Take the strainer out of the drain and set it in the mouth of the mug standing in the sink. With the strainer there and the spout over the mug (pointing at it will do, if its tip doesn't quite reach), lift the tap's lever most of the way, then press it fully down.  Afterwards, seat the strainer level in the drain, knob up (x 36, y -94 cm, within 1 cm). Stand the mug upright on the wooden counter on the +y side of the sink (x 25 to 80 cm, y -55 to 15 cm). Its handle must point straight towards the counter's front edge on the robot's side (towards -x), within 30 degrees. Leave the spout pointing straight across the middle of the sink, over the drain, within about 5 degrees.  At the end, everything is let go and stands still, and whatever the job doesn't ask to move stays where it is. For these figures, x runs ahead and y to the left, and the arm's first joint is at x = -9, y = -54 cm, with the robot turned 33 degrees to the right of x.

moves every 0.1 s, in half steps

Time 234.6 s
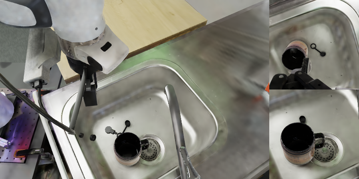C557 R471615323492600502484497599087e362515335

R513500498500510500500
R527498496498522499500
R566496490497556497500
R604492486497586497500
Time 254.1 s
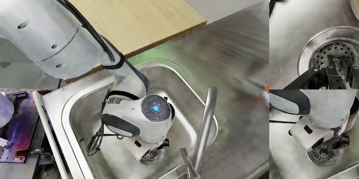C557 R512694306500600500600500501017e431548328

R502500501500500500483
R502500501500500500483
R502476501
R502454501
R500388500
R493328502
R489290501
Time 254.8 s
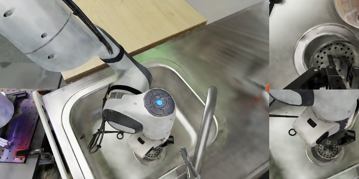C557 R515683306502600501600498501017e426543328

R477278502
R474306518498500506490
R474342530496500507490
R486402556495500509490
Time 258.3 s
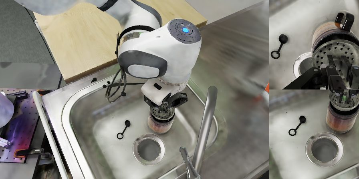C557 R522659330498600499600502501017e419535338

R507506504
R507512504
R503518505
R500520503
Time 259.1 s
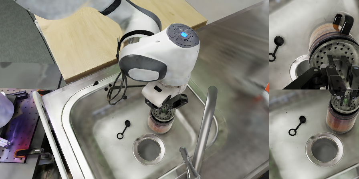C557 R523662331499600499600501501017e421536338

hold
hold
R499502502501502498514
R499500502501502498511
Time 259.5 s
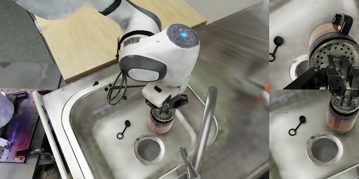C557 R524662331500600499600500501021e421536338

R497502500501500498511
R495502503
R492480504
R489456504
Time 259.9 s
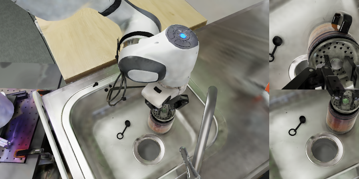C557 R524662331500600499600500501028e420536338

R487392502501502498500
R483334504501504498500
R480298502501506498540
R482286500500508500540
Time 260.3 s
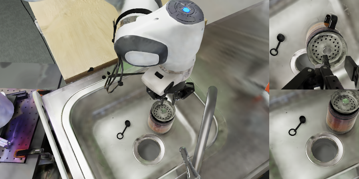C557 R525642332504600501600496499036e413530337

R481296497498508499540
R484310494497508500540
R492330488494508500537
R501344483494508500528
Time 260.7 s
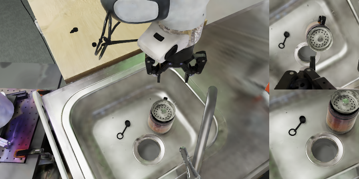C557 R525617332507600503600493495069e402523336

R543388458494510500518
R580430437494510500509
R619478415493510502500
R648516406493510502500
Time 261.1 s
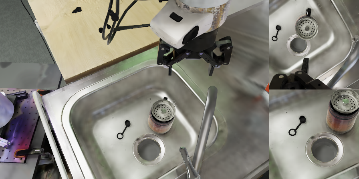C557 R534601324512599500599488490087e407526335

R637548422496506505500
R616564444499502504500
R577582471
R547588488
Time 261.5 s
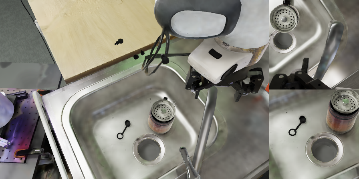C557 R549613314511599499598489485087e422538333

R524588499497496503500
R512586502
R463566513499488504500
R415550522501480508500
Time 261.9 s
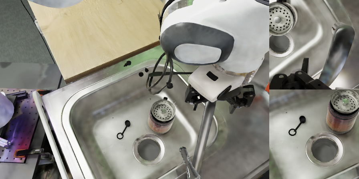C557 R550627314509600499599490487087e425541333

R368520522501474511500
R333494518501470514500
R335478506500472513500
R345474494498474512500
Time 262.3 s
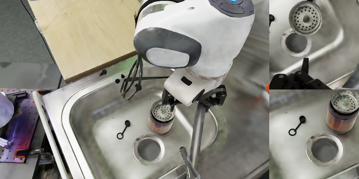C557 R534630316504600501600496498087e417533333

R374480488498478509500
R399486485496482507500
R431490486496488505500
R452492485496492505500
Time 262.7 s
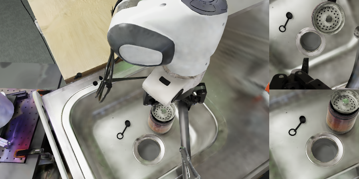C557 R523628316501600502600499503087e409527333

R466492487495492503500
R472492487495494503500
R475492486495494503500
R476492488495494503500
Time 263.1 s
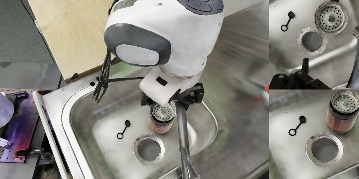C557 R521628316501600502600499505087e407526333

R478492489496494502500
R484494491
R490494494
R495496496
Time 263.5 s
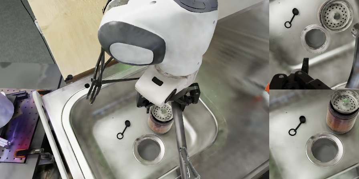C557 R519628314500600500600500507087e405525333

hold
hold
R503500503
R503500503
R503500503
R503500503
R503500503
R503500503
R503500503
R503500503
R503500503
R503500503
R503500503
R504500501
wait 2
R506480500
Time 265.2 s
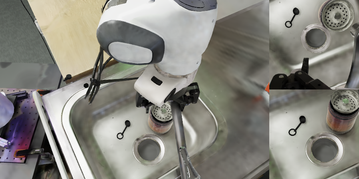C557 R519627314500600500600500507087e405525333

R507460501
R513430482494496500500
R518406463490492499500
R533426405474480496460
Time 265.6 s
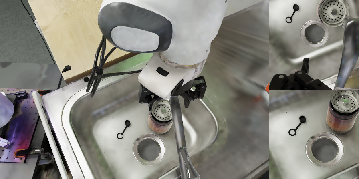C557 R521618311501600496600499510086e405525333

R545458354461468493460
R547494346461466493462
R550516358465466494472
R544540401475476495482
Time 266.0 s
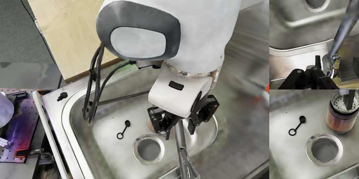C557 R524614291505598478597500524050e406526332

R540554437484482497492
R533562465493490496500
R527566478495492496500
R521562481498494496500
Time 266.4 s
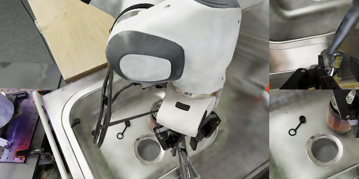C557 R527621286506597475596501528046e410528331

R516558485498496496500
R512552486498496496500
R510548488
R508534491
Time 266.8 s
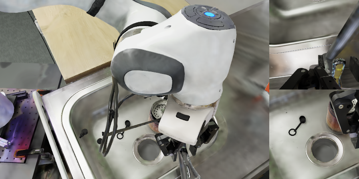C557 R528628284506596474596502529046e413530331

R506522492
R506512492
R505508494
R505506494500498494460
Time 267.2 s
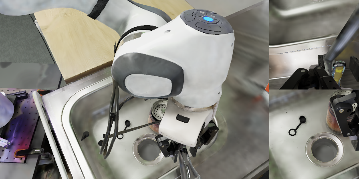C557 R529629284507596474596501529044e414531330

R502506494500498497460
R500504497500498497460
R500502500500498500468
R499498502500498500478
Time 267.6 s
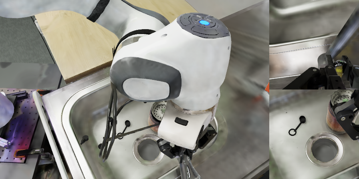C557 R529630283508596474596500529020e414531330

R497498503500498500480
R499490502506498502480
R500482500512498505480
R500472497520500507490
R501460496526500509490
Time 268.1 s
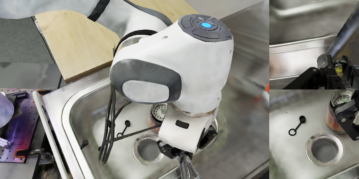C557 R530629283508597478595499530020e414531329

R502454491532502512490
R503450487531502513490
R504448483532502514490
R507448480532502514490
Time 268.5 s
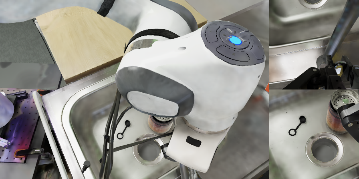C557 R530625282504600492595499530020e416533325

R505452478531502513490
R505456478527502512490
R504464483518502510490
R503468484510502506490
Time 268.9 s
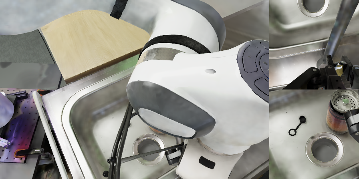C557 R530623281500600503596500530020e419537322

R504468483506502505490
R504468483
R504468483
R504470483
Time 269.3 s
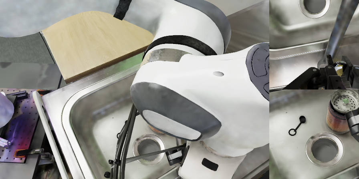C557 R530623281498600504596501530020e420538321

R504470483
R504470483
R502484491
R499500502500500500490
R499498502500500500514
R499498502500500500510
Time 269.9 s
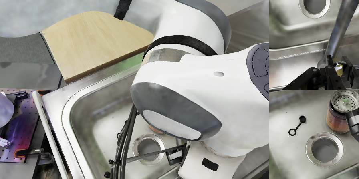C557 R530623281498600504596501530024e420538321

R499498502500500500510
R499500502
R498490499496500499500
R498480499491500498500
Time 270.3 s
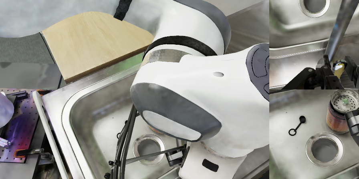C557 R530623281498600503595501530030e420538321

R498458496481500494500
R495440496474500491500
R493438502474502491500
R488446508478506492500
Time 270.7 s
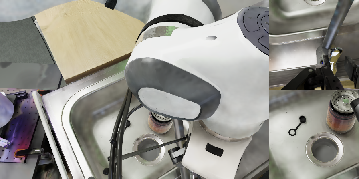C557 R532617278502600492595500533030e418535324

R485466508488506495476
R486484507494506498476
R489496504498508499479
R493500502498508499489
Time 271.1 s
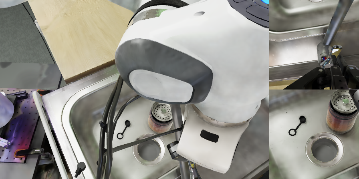C557 R531613279504599488595500533006e414532325

R494510508498508499500
R492518512498506499500
R490530515
R490538515
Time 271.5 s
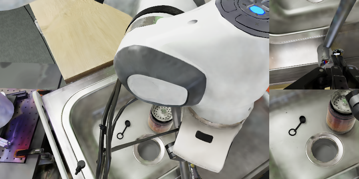C557 R530616280505599487595499532005e414532326

R487542515
R486546517
R486544517
R487538515
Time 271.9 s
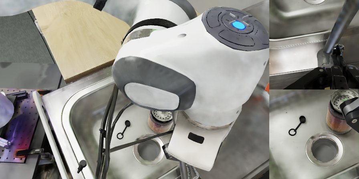C557 R530622281506599487595499532005e414531326

R488532511
R489528509
R500500500500500500494
R500500500500500500514
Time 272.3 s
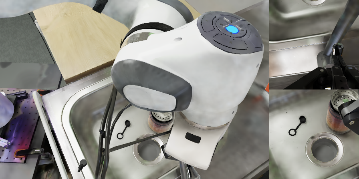C557 R530623282506599487595499532003e414531327

hold
hold
R500500500500500500493
R500500500500500500486
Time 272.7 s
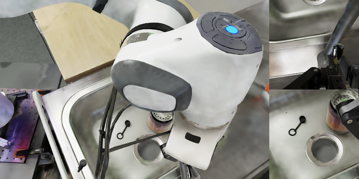C557 R529623282506599487595498532012e414531327

R500500500500500500488
hold
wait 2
R499482504
R499462504502502501494
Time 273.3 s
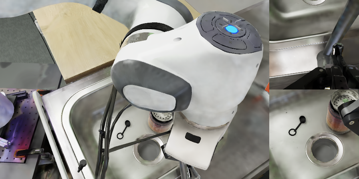C557 R530623282506599487595498532005e414531327

R492436528506510502540
R489414551509516505540
R481428609516528506540
R478452662520534507540
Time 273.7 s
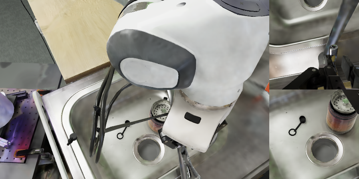C557 R528614289504599489597499525027e411529328

R476482682523536507540
R473502680520534507540
R475530628516526506540
R477550580515520504537
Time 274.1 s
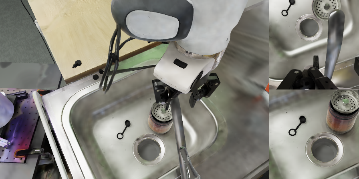C557 R525615312500600496599500512064e408527333

R488570539512514502528
R500582518508510499519
R552570516506516490509
R602556519506522484500
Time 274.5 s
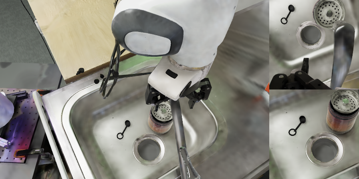C557 R526625314501600497600499508087e410528334

R643532514505528478500
R667516508507530477500
R657506497507526480500
R642502490506522481500
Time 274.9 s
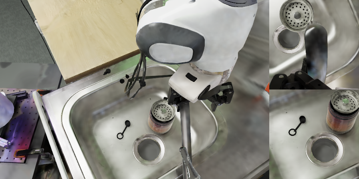C557 R542628315510599497599490496087e419535334

R616502483504518485500
R595502484503514487500
R571500487503510490500
R552500492504508493500
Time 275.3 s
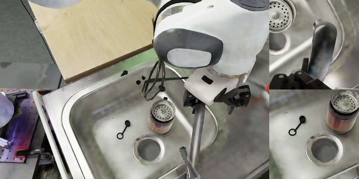C557 R551628313514599497599486492087e425541334

R542498494505506494500
R535498496504506495500
R532498496504506495500
R529498496505506497500
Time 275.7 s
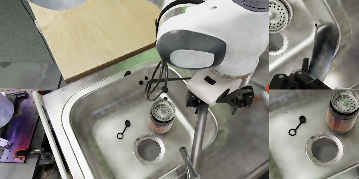C557 R553628313514599497599485491087e426542333

R527498496505504497500
R520498498
R512496502
R503496503
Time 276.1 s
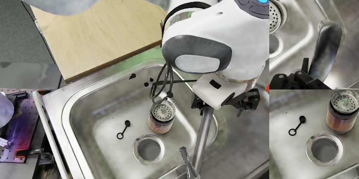C557 R556628312516599498598484489087e428544333

R499496504
R496496505
R496496505
R496496505
R496496505
R495496503
R495496503
R495496503
R495496503
R495496503
R495496503
R495498503
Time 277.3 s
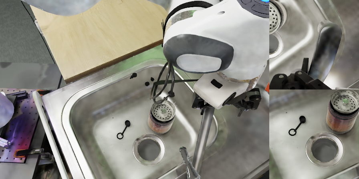C557 R556628312516599499598484489087e428544333

R496498502
R496500502
R494502500
R494504500
R494504500
R487482502
R482460503
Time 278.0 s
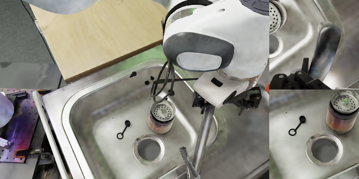C557 R556627313516599499598484489087e427543333

R453416518499498504500
R426382532498496506500
R386406560498492512460
R353446577497488519460
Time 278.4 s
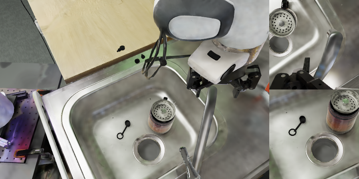C557 R550613318514599501599486491084e422537334

R338498583496486523460
R335530583493486523460
R364580558494488519467
R392618537494492513478
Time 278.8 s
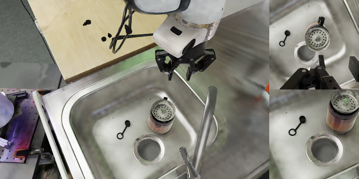C557 R526616334501600503600499500039e409527338

R443654502493496505487
R485676477493500499500
R509674468493500496500
R523666467493500496500
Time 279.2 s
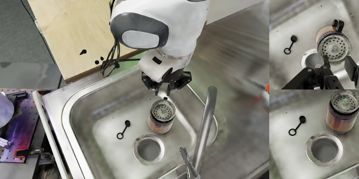C557 R520636334498600502600502500031e409527338

R526626472495498496500
R527586478497498495500
R526560485498498493500
R523548491500498494500
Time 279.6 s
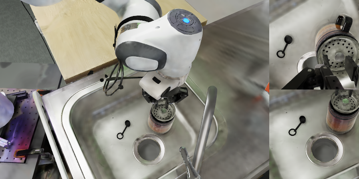C557 R521654332497600500600503500031e416533339

R521534494500498494500
R521526494
R521518494501500493500
R520512496501500493500
